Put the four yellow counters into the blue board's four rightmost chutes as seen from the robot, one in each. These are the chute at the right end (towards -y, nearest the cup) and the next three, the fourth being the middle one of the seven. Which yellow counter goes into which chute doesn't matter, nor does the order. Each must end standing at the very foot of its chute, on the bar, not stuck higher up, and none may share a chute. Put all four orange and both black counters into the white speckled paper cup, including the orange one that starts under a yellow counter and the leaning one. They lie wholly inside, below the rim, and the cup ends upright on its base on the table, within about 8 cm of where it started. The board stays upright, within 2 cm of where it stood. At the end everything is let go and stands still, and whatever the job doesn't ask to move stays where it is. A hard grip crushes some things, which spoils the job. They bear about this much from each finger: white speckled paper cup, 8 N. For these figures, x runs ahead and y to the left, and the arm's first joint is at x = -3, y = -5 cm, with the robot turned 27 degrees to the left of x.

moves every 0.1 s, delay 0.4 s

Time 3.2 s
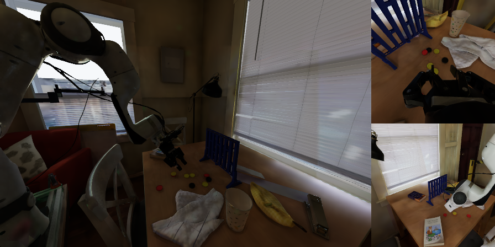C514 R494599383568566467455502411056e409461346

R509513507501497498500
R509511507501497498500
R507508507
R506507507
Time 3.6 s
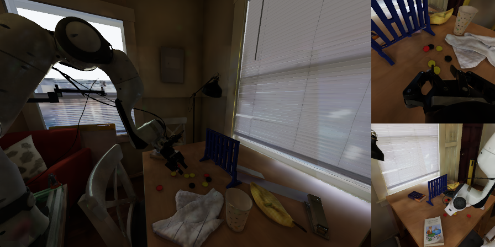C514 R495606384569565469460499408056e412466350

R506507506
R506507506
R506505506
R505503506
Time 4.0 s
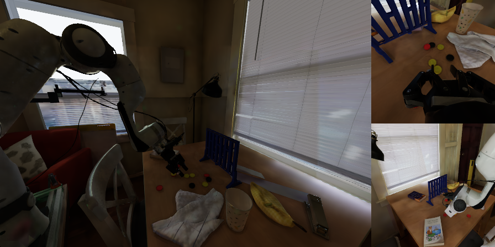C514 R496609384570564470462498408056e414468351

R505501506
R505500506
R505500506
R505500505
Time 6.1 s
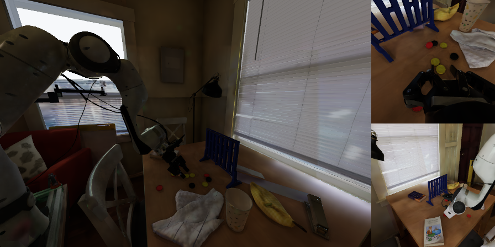C514 R498613386571564471462500407056e415472354

hold
hold
hold
R500500500500500500460
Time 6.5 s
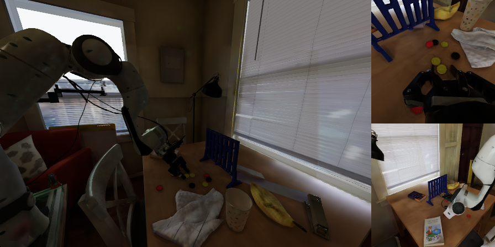C514 R498614386571564471462500407056e415473355

R500500500500500500460
R500500500500500500460
R500500500500500500460
R500497499500500500467
R500494499500500501470
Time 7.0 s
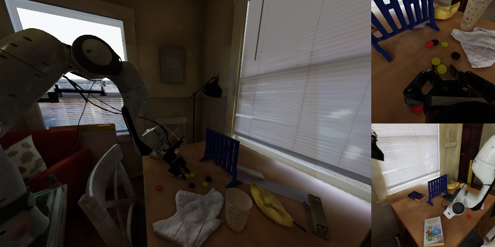C514 R499614386571564471463500407042e415473355

R500481499501501501470
R501468498502503501470
R503457497508508501490
R502451494513513502490
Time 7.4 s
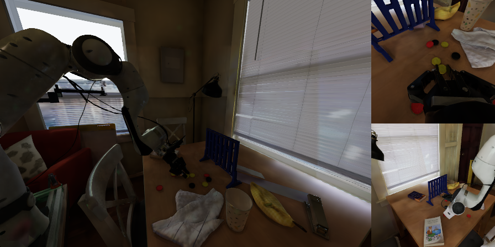C514 R499614386571564472463501407030e415473354

R500453491516516503490
R498457489518518503490
R496462489519519503490
R495466490520520503490
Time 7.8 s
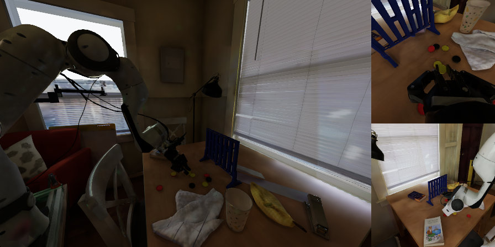C514 R502607388571565472457508410030e414469351

R495468491520520502490
R496469492520520502490
R496470493520520502490
R497470494521520503490
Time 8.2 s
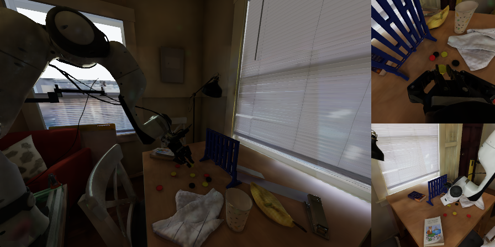C514 R505595387565571473442524422030e413462344

R498470494521519503490
R498470494521519503490
R499470494520519503490
R499471495520520503490
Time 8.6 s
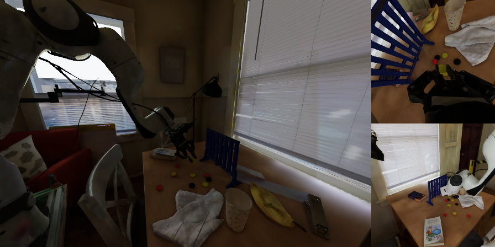C514 R508588386561576476430536438030e411458340

R499472496520520502490
R500472497521519502490
R501473498521519502490
R501473498521519503490
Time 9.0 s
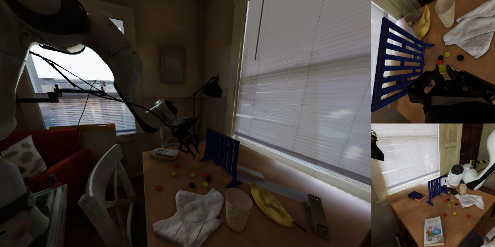C514 R512580385556581482420547462030e410455334

R502474498520519503490
R503474499520519503490
R504474500520519503490
R505474501520519502490
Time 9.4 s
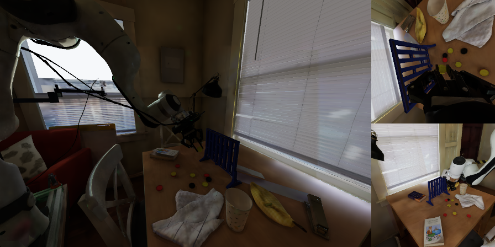C514 R517571385553585491415552492030e409452330

R507475501520519502490
R509475502521519502490
R510476503521519502490
R511476504521519502490
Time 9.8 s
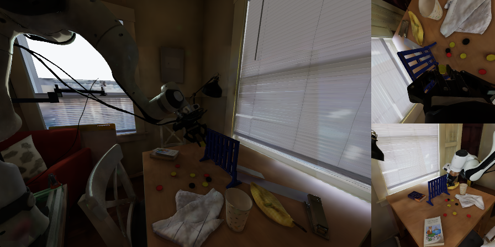C514 R520565385551586498415550516030e408451327

R512476504520519503490
R513477505520519503490
R514477506520518502490
R515479506520518502490
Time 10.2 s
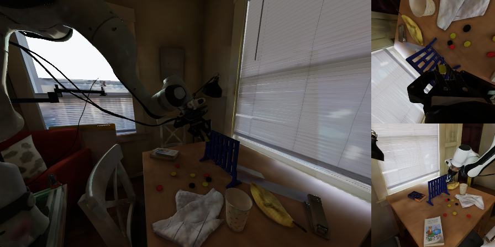C514 R526557386551586508422543545030e408450324

R516481507520518502490
R517483507521518503490
R520485509521518503490
R523488510521518503490
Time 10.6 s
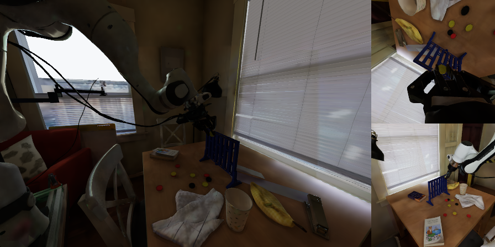C514 R532550386553583516432530567030e408450323

R525498511517515502490
R524506512513511502490
R522512512510508502490
R520512511507506502490
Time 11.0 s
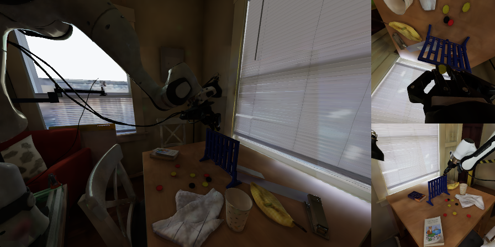C514 R538544387556580523447514584030e410451323

R517510510506505502490
R513508509505504502490
R509508507503502501490
R506509506
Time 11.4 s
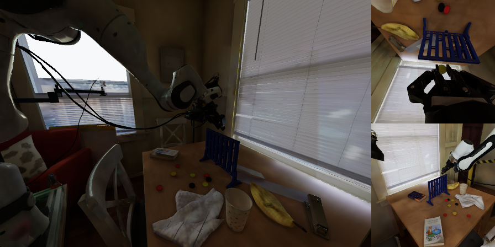C514 R544545389558577525455504589030e413453324

R504510505
R503511505
R502508504
R501505503
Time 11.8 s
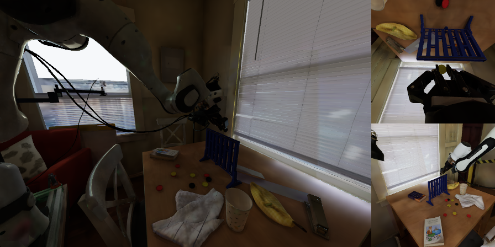C514 R548547391559577527458501591030e417456326

R501503503
R500501502
R500501502
R500502502
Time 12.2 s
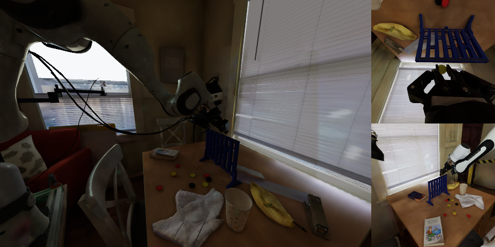C514 R548550391559576527458500591030e419457326

R499502502
R499502502
R499501502
R499501502
hold
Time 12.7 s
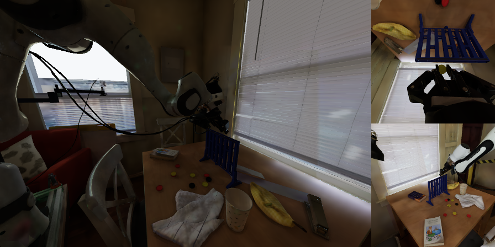C514 R549550391559576527459499591030e419458327

hold
hold
hold
hold
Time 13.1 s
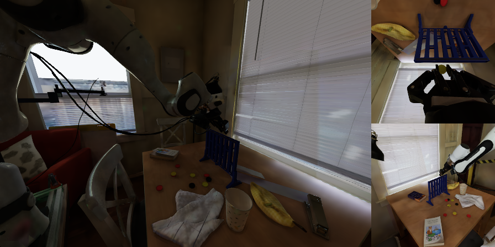C514 R549550392558576527459499591030e419458327

R500502499
R500504500
R500507500
R500509500
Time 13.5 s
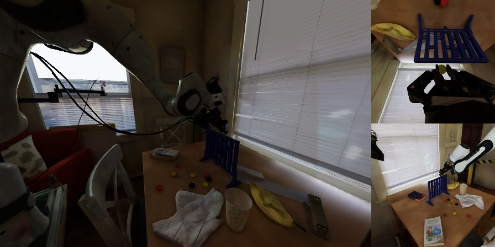C514 R549550392558577527458499591030e419458327

R500509500
R501509501
R501505501
R502502501
R502500501
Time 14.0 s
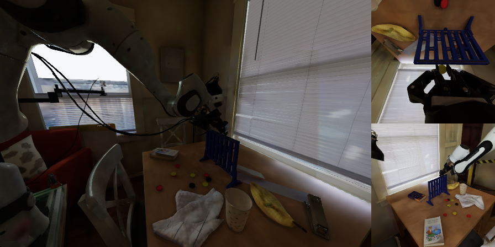C514 R548552392557578526458500591030e420459327

R502499501
R502499501
R502499501
R502499501
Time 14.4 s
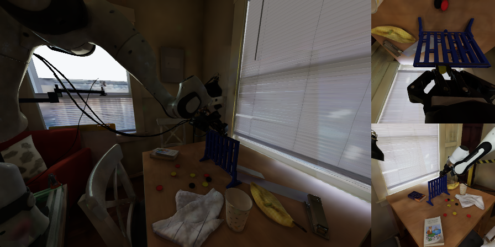C514 R548554392557578526458500591030e420459328

hold
hold
hold
hold
hold
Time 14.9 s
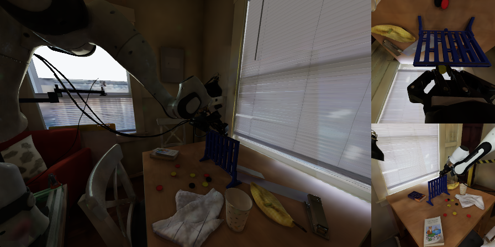C514 R549554392558577527458500591030e420459328

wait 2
R499500500501501501526
R499500500501501501526
R499500500500500501526
R499500500500500500518
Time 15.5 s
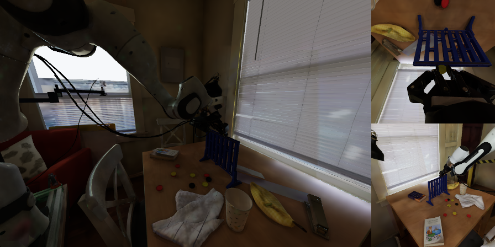C514 R549554392558577527458500591030e421460328

R492494497500500500508
R486488494
R471487491497498504500
R457487487494497507500
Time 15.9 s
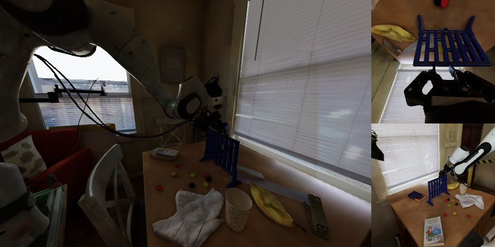C514 R549554392558577527459499591052e420459328

R458489488493497507500
R453496488489494511500
R450504488485492514500
R448512490482491517500
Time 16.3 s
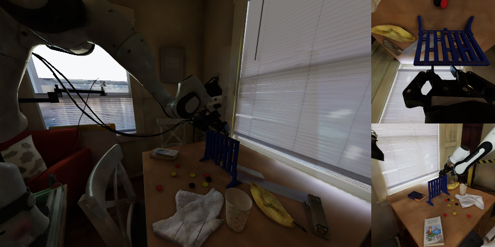C514 R547552391557577527459499591056e419458327

R449516491481490518500
R452519492481489518500
R455520493481489518500
R460521495481489518500
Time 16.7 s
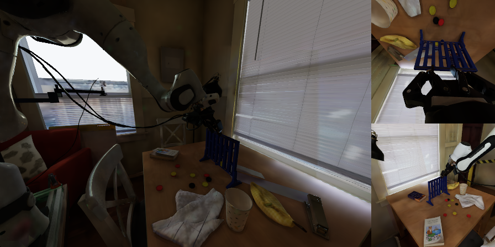C514 R536553390548585521455503589056e413453325

R463521496481489518500
R467523498481489518500
R470526499481489518500
R472528500481489518500
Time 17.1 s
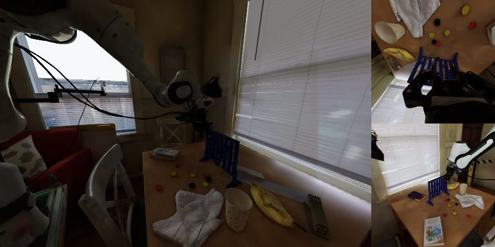C514 R520561388527596507446509583056e411452326

R474529501482489518500
R475529501482489518500
R475529501482490519500
R476528501481490519500
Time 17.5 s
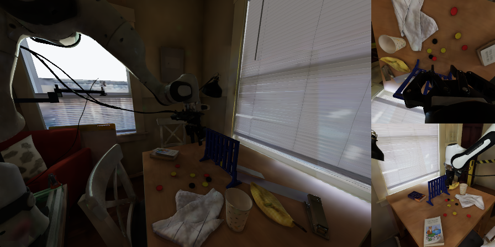C514 R509567387511599493438512577056e412454329

R477528502481489519500
R478529503482489518500
R479530503482489518500
R479530502482490519500
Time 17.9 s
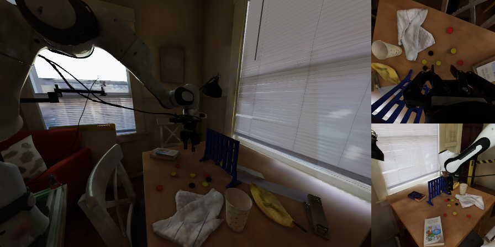C514 R499577387493597475429513569056e418461336

R480530502482490519500
R481530503482490519500
R483531504482490519500
R491521504487493514500
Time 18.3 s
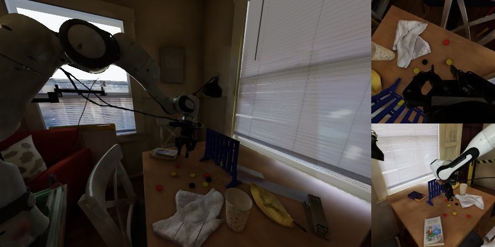C514 R488587387478587455420510559056e424474346

R495521504491495510500
R498517503494496507500
R498514501495497506500
R498511501496497505500
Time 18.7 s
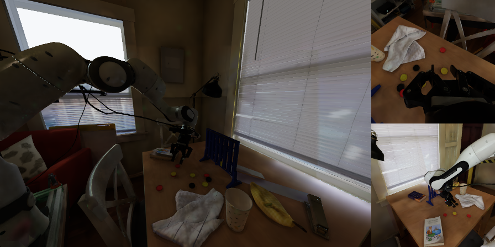C514 R481596387469574441414505551056e428487353

R498509500496497504500
R499506500497497504500
R500504500497497504500
R500502500497497503500
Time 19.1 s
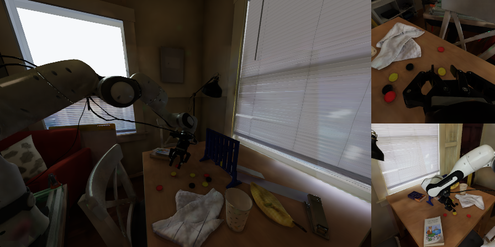C514 R478604388465568435413502549056e429499358

R502502499498498502500
R503502499498498502500
R503502498
R504499498
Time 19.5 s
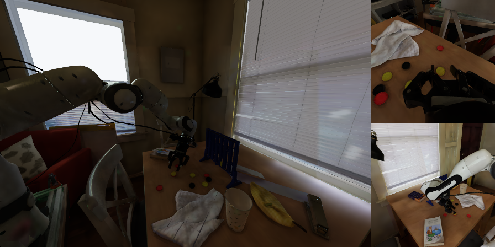C514 R477608388465566433412501547056e429504359

R503497498
R504495499
R503494498
R503493498
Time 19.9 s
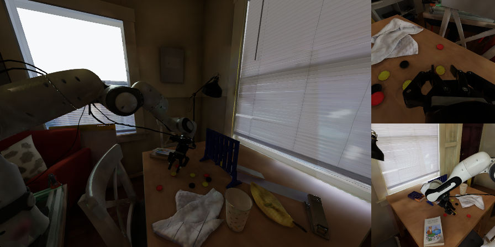C514 R476610388465565433412501547056e430506360

R503494498
R503495499
R502497500
hold
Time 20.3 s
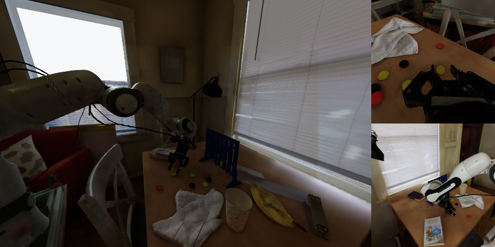C514 R477610388465565433412501547056e430507360

hold
hold
hold
hold
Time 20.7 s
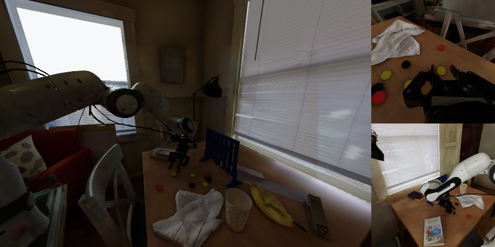C514 R477609388465564431411500546056e430507360

hold
R499503500
R499506499
R498509499
R498511499
R499512500
R500509501
R501507502
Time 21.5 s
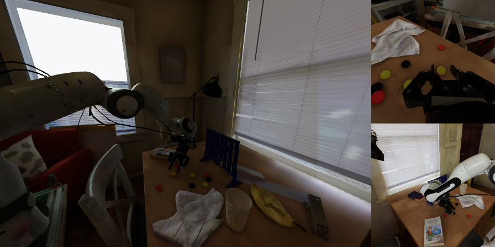C514 R477610388465563431411500546056e430508360

R502505502
R502504502
R502504502
R502503502
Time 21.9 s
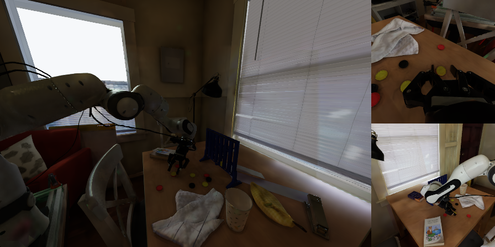C514 R476612387464562431411500546056e430509361

R501503501
hold
hold
hold
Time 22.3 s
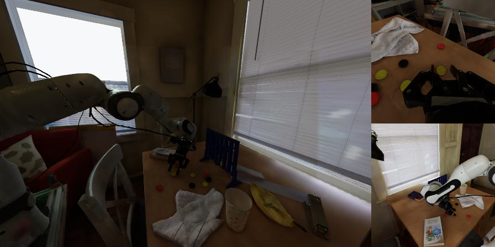C514 R476612388464563431411500546056e430510361

hold
hold
hold
hold
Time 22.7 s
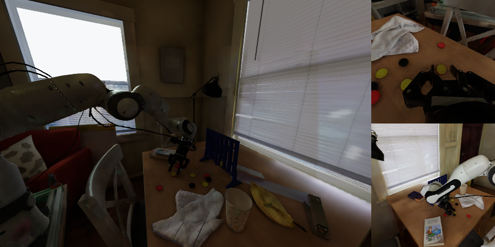C514 R477613388465564431411500546056e430510361

R500499499500500500460
R500499499500500500460
R500499499500500500460
R500498499500500500460
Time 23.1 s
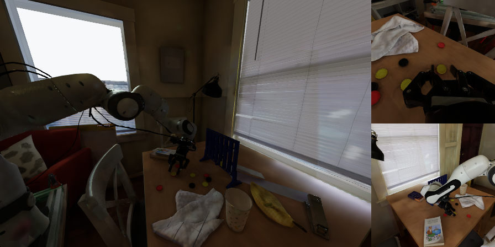C514 R477613388465564431411500546056e430510361

R500495500500500500467
R499493500500500500470
R500479500501500499470
R500467500501501499470
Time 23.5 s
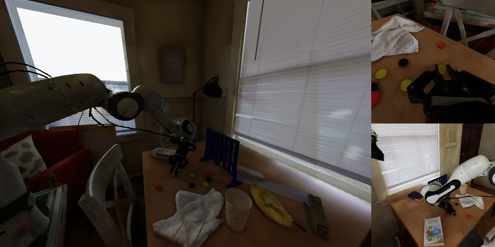C514 R477613388465564431411500546032e430510361

R504450500506503494490
R508438500511505489490
R510435500515507486490
R508436498517509484490
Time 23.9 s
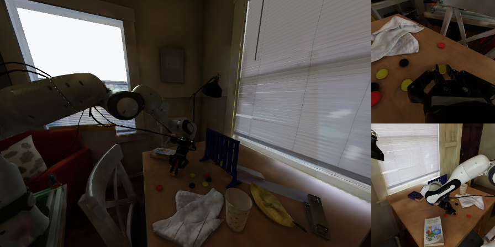C514 R477611388465564432411501546030e430506360

R507441497518510484490
R506447496519510484490
R508452497519510484490
R511455497519510484490
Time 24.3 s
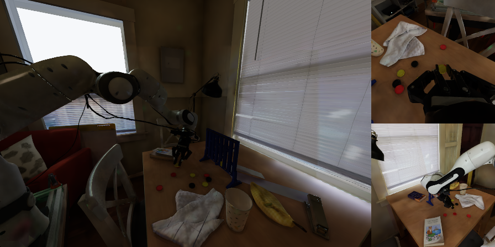C514 R484597390472575440413507549030e428492355

R514457499519510483490
R517458500519510483490
R520459500519509483490
R522460501519509483490
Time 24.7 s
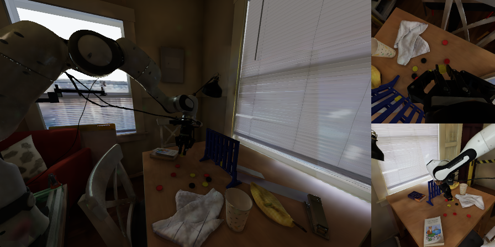C514 R492580391484590460421513560030e421470344

R525461501519509483490
R527462501519510483490
R530463501519510483490
R531465501519509483490
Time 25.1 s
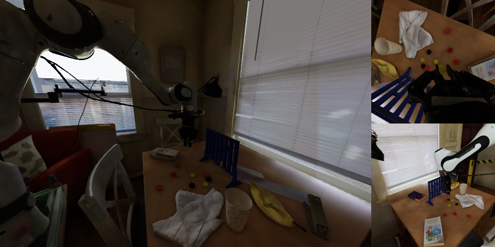C514 R500570393498597477428515568030e415459336

R533466501519509483490
R534467502519509483490
R536469502519509484490
R537471503518509484490
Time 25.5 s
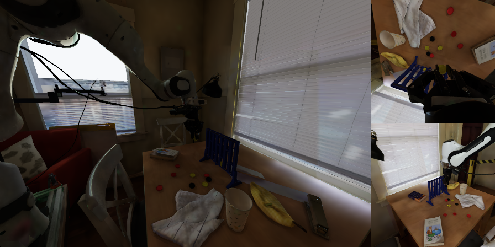C514 R512558394519598498439514578030e409452329

R527480501513507489490
R529483502513507489490
R533483504514507487490
R529487503511505489490
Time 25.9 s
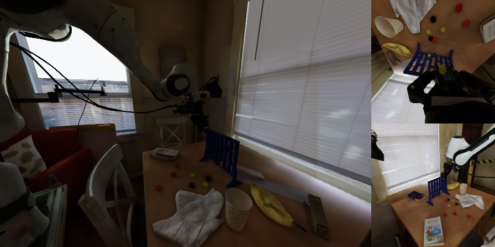C514 R524549396538592514448508585030e407450326

R530499503508504492490
R529507504505503494490
R529511506504503495490
R529511507503502496490
